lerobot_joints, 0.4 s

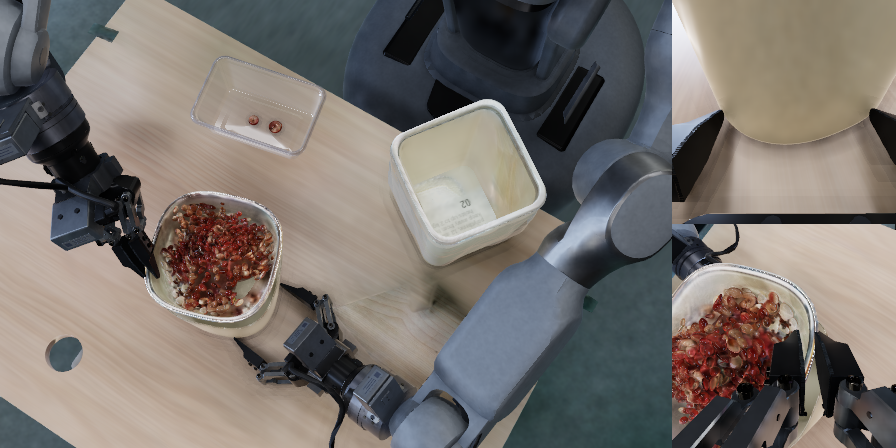R joints -123 -57 56 73 120 -17 -39, 631 -141 192, 27 65 -71, 65 -67 -36, 10. L joints 5 -83 30 -16 -38 -27 82, 580 -46 10, -11 -94 -31, -99 12 0, 94. Camera 723 165 1103, -26 -17 -95, -53 85 0
{"right_j1.pos": -123.5, "right_j2.pos": -56.8, "right_j3.pos": 55.9, "right_j4.pos": 73.4, "right_j5.pos": 120.4, "right_j6.pos": -17.5, "right_j7.pos": -39.4, "right_grip.pos": 11, "left_j1.pos": 5.1, "left_j2.pos": -82.8, "left_j3.pos": 30.1, "left_j4.pos": -15.6, "left_j5.pos": -38.1, "left_j6.pos": -26.5, "left_j7.pos": 81.6, "left_grip.pos": 96}

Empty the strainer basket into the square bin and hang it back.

{"right_j1.pos": -119.8, "right_j2.pos": -56.7, "right_j3.pos": 56.1, "right_j4.pos": 78.1, "right_j5.pos": 120.8, "right_j6.pos": -18.2, "right_j7.pos": -37.4, "right_grip.pos": 0, "left_j1.pos": 5.1, "left_j2.pos": -82.8, "left_j3.pos": 30.1, "left_j4.pos": -15.6, "left_j5.pos": -38.1, "left_j6.pos": -26.5, "left_j7.pos": 81.6, "left_grip.pos": 93}
